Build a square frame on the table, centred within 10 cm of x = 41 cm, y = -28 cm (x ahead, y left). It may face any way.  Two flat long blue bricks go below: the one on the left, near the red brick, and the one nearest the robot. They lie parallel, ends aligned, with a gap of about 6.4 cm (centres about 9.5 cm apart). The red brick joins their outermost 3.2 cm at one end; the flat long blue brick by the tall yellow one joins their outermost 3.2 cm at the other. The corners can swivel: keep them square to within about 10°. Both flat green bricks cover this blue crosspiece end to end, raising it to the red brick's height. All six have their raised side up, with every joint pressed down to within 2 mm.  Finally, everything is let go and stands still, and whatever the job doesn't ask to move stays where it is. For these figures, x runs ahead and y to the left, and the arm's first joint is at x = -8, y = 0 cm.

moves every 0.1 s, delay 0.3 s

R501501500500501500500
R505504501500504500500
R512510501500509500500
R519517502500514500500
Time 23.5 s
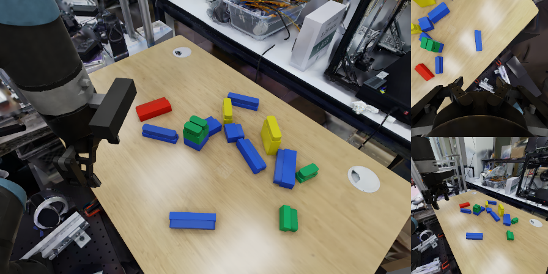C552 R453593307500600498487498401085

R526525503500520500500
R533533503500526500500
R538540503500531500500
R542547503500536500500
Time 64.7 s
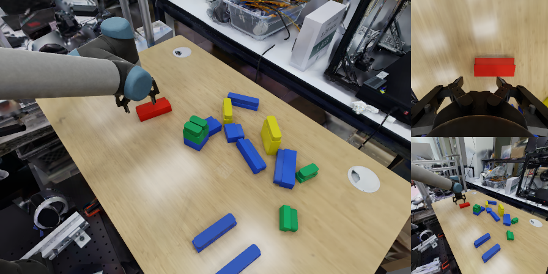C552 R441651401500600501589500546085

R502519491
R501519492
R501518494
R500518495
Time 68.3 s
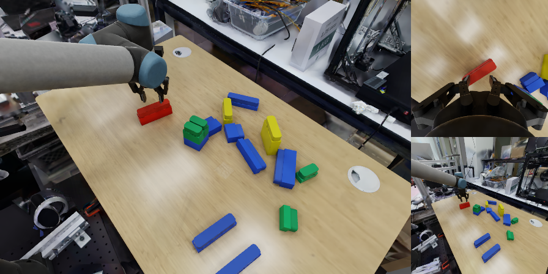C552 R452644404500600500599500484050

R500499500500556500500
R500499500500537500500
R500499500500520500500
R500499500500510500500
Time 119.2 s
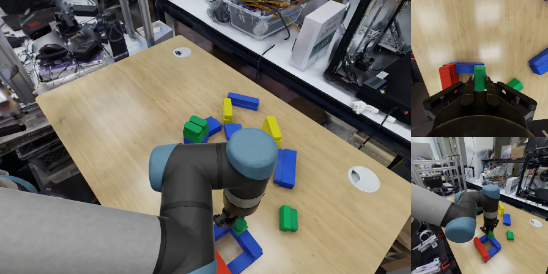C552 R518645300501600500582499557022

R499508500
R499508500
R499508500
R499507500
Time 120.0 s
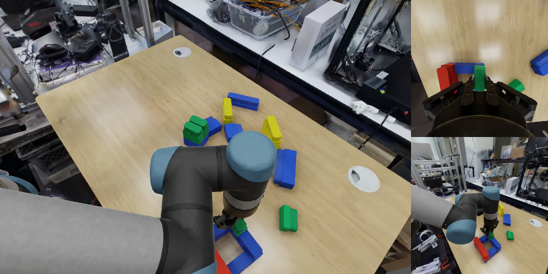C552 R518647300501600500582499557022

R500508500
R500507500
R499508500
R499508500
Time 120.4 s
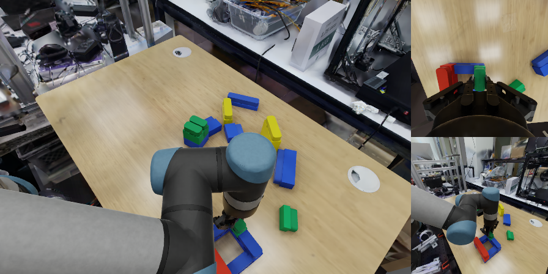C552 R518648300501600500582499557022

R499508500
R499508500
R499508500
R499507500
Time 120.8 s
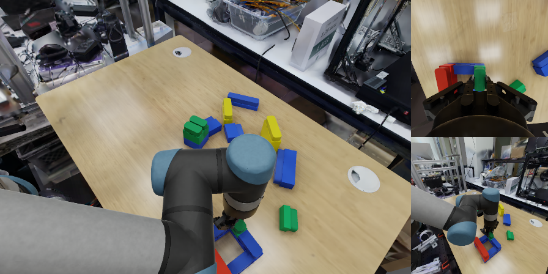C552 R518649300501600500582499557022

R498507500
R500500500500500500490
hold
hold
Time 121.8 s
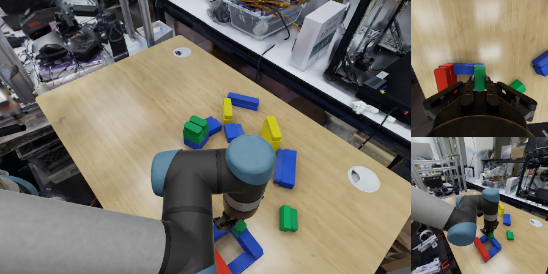C552 R518649300502600500582499557022

R521454496500500501540
R521460496500500500540
R517470497500500500540
R511481498500500500529
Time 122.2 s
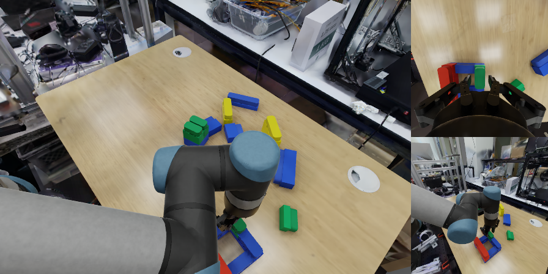C552 R518646300500600500582500557045

R506489499500500499515
R504494500
R502496500
R502497500
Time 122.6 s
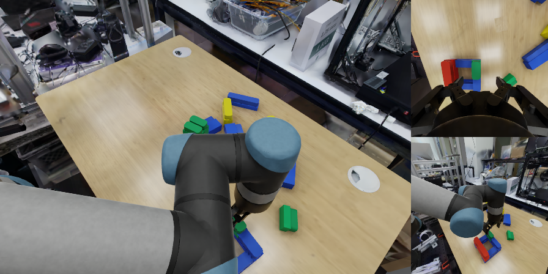C552 R522638299499600500582501557084

R501498500
hold
hold
R503501500500498500500
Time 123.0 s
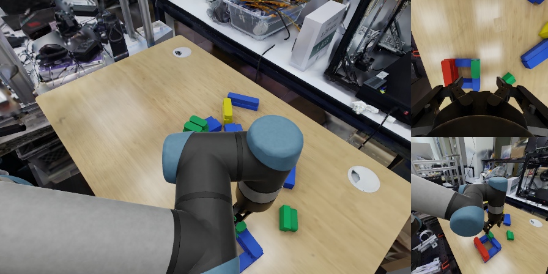C552 R523637299500600500582500557085

R509503499500494500500
R519506497500488500500
R530510496500480501500
R540515494500473501500
R549519492500467501500
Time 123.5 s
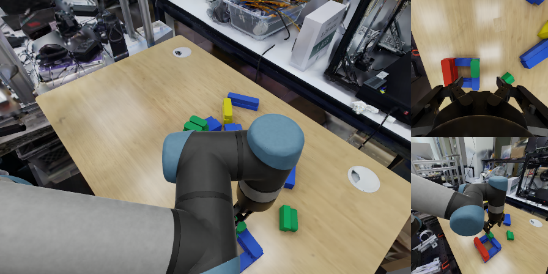C552 R524636299500600500581500558085

R554524490500463501500
R557527489500461501500
R557530489500460501500
R554531489500461501500
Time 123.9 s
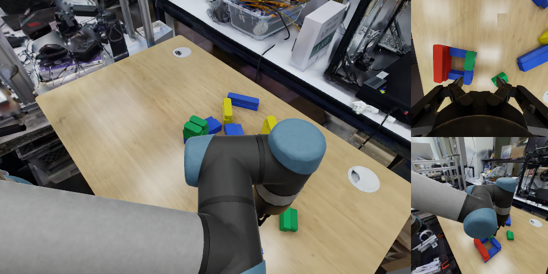C552 R533638298501600500568500573085

R549530490500465501500
R541527491500470501500
R530522493500478501500
R519517495500485501500
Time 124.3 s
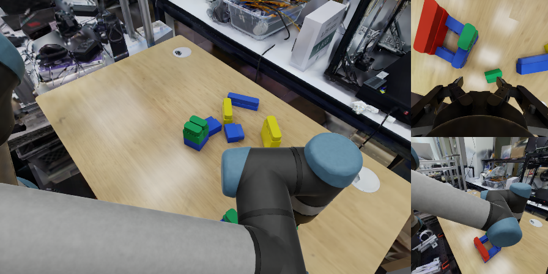C552 R547644295501600500541500591085

R510513497500491501500
R504509499500496501500
R501508500
R500506500
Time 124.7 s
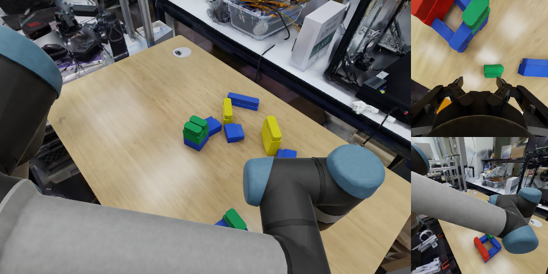C552 R555648294501600500521500598085

R500506500
R500505500
R500504500
R500502500
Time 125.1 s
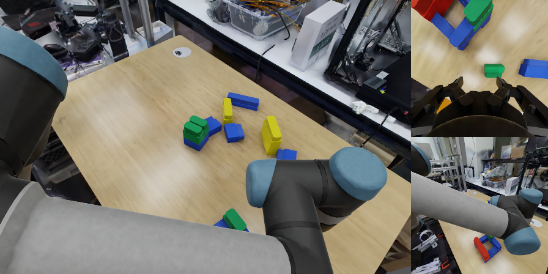C552 R556649293501600500519500598085

hold
hold
hold
hold
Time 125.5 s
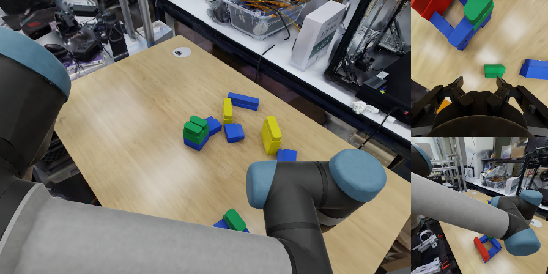C552 R556650293500600500519500598085

R497503501
R494507501
R491510502
R488513503
R486514503
R485514504
R485514504
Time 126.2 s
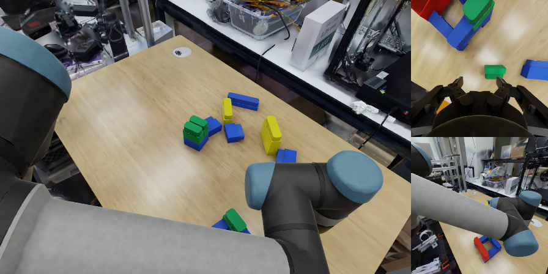C552 R555652293500600500519500598085

R485514504
R488515504
R491515503
R494517503
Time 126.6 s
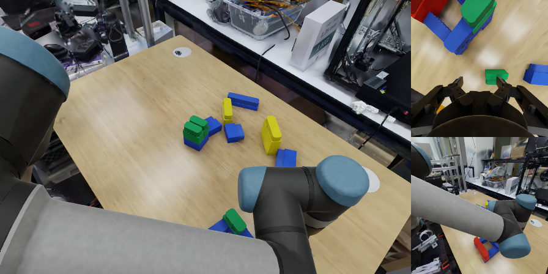C552 R552656294500600500519500598085

R496519502
R496516502
R496513502
R491510502
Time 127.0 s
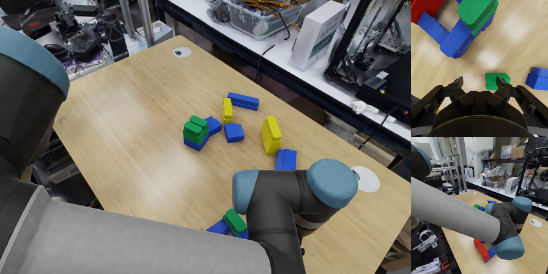C552 R551659294501600500519500598085

R486507503
R482505504
R479503505
R478501505
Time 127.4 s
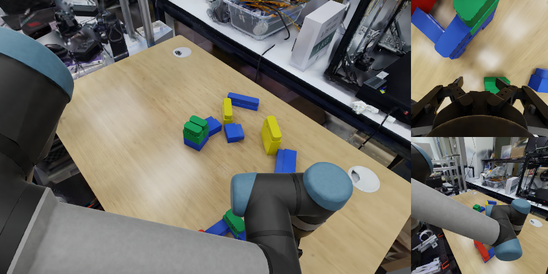C552 R550662294501600500519500598085

R478501506
R482503505
R487505504
R491507503
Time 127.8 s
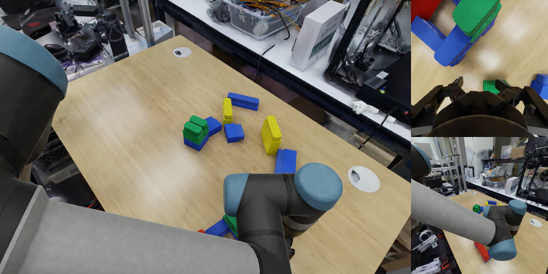C552 R546663295501600500519500598085

R494509502
R496507501
R496505501
R497482501
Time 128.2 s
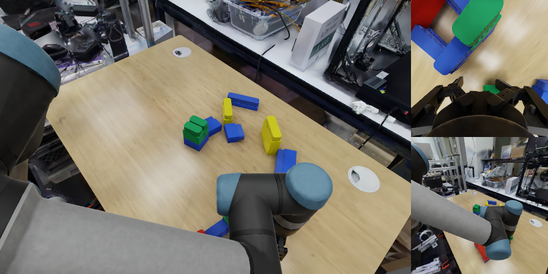C552 R543664296500600500519500598085

R497458501
R500456505
R505460509
R508470512
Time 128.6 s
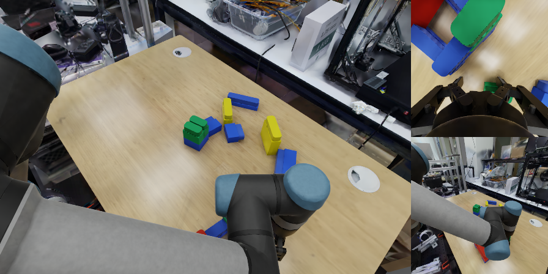C552 R543664296501600500519500598085

R510479513
R510484513
R509488513
R507492511
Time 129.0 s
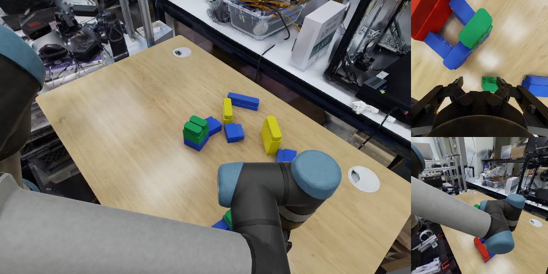C552 R544655297500600500519500598085

R506494510
R506495509
R506496509
R505496509
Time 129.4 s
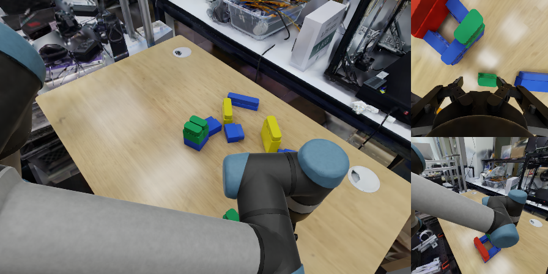C552 R547652300501600500519500598085

R505497508
R504497507
R503498507
R503498506
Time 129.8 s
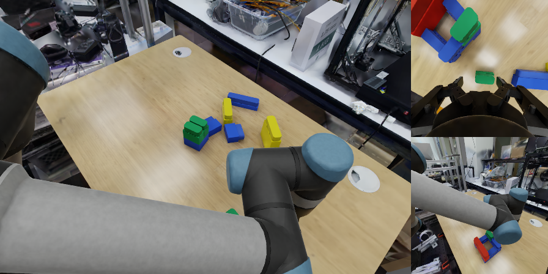C552 R548651302501600500519500598085

R502498506
R502499505
R501499505
R501499504
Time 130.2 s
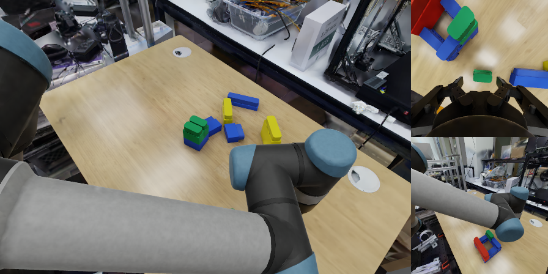C552 R550650303501600500519500598085

R501499504
R501499504
R501499504
R501499504
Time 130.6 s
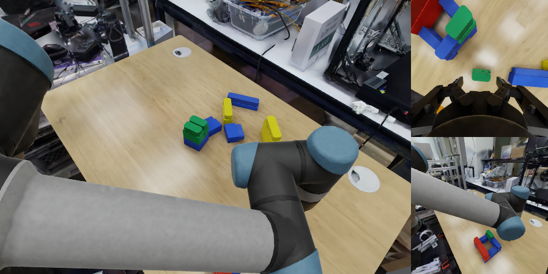C552 R550649304501600500519500598085

R501499504
R501499504
R501500504
R501500504
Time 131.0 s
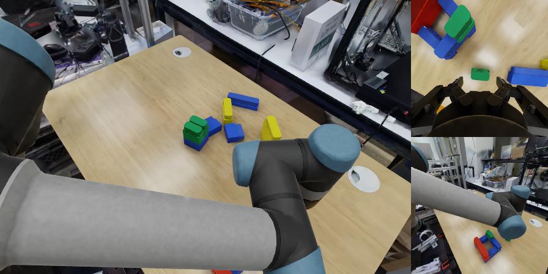C552 R551649305501600500519500598085

R500500504
R500500503500523501466
R499500502500545501466
R499501502500566501466
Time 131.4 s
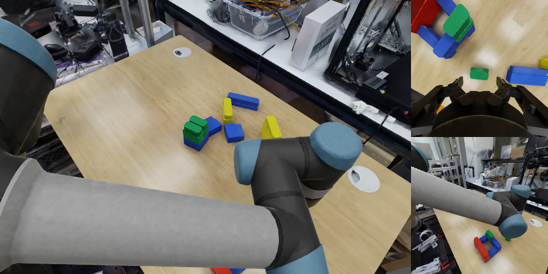C552 R552649306501600500519500598085

R498501502501580501490
R498501501501588501477
R498501501500591501492
R498501501500594501500
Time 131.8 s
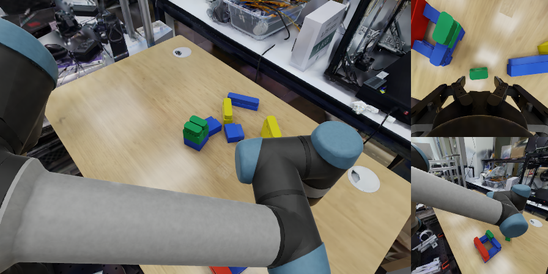C552 R552648306501600500547500588066

R498501501500596501500
R498501501500576501500
R498501501500556500500
R498501501500536500500
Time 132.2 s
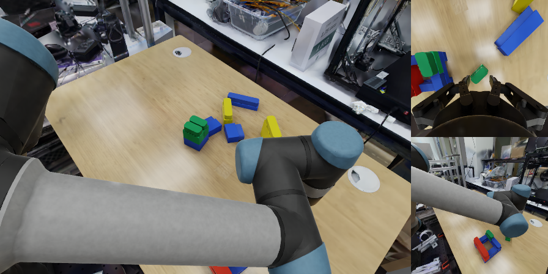C552 R552648306500600500593500537051

R498501501500519500500
R498501501500509500500
R498501501500504501500
R498501501
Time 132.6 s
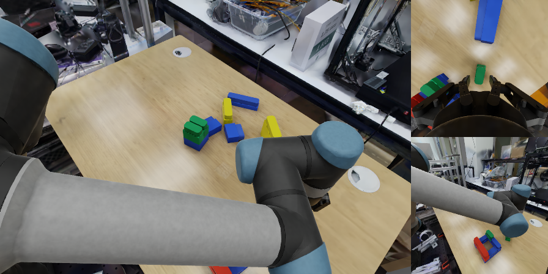C552 R552648306500600500599500487051

R498501501
R498501501
hold
hold
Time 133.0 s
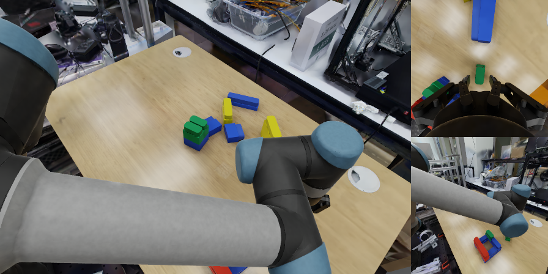C552 R552648306500600500598500481051

hold
hold
hold
hold
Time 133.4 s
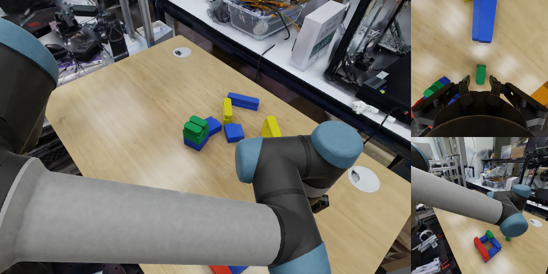C552 R551649306500600500598500480051

R501499500500500499487
R501499500500500499487
R501499500500500499487
hold
hold
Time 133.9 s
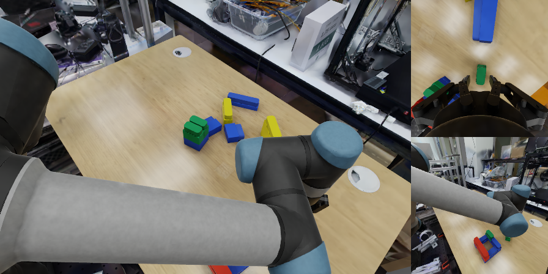C552 R551649306500600500598500481051

hold
hold
hold
hold
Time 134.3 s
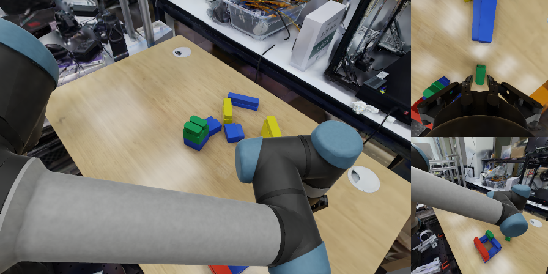C552 R552649306500600500598500481038

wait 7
R501511498500503501500
R502531496500508501500
R502541495500511500500
R501538495500510500500
R501529496500507500500
R500519497500504501500
R500512498
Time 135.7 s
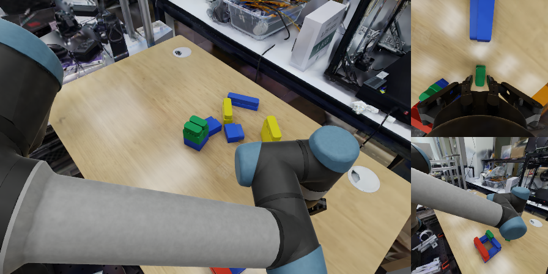C552 R552653306500600500597500477038

R500509498
R500507498
R500506499
R500504499
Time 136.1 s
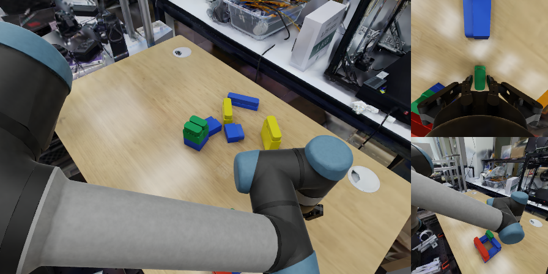C552 R552657305501600500596499472038

hold
hold
hold
R501498500
